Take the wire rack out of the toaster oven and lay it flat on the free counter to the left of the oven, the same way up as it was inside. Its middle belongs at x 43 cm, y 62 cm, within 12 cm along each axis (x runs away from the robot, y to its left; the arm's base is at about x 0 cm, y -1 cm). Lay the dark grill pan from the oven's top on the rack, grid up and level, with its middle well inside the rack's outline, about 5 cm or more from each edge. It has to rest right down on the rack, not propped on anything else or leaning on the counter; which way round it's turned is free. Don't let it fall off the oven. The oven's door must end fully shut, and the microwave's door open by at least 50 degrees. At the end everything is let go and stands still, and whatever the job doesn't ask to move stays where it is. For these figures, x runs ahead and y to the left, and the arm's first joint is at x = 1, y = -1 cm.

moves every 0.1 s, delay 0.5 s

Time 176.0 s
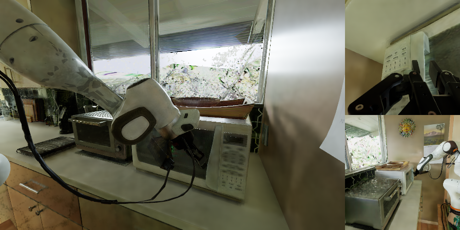C511 R528567363556579525461499592022e394473312

hold
hold
R504500503
R509500506
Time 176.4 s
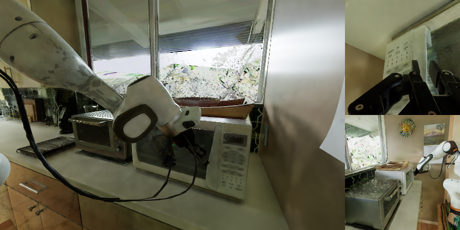C511 R530565363557578524462499592022e394473312

R514500509
R516501511
R518502512
R519503512
R514504510
R510504507
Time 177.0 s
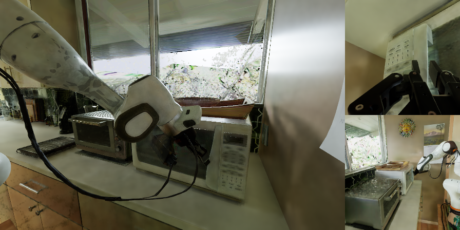C511 R531564363558578523462501593022e395474313

R506503505
R504502504
R503502504501499501479
R503502504501499501479
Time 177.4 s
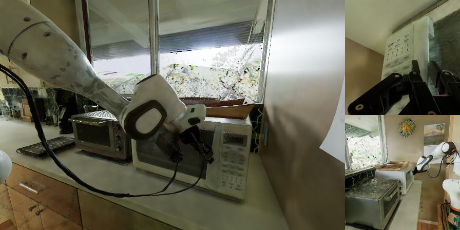C511 R535564366558578523463501593022e399475312

R503501503501499501482
R503501500501500500489
R503501500500499500489
R503501500500499500489
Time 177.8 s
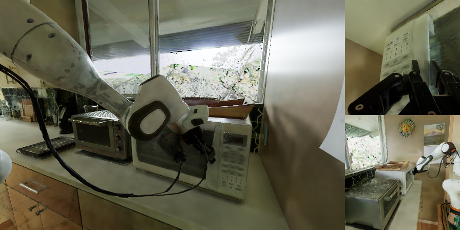C511 R537565366558578523462500593020e401476311

R503501500
R503501500
R503501500
R503501500
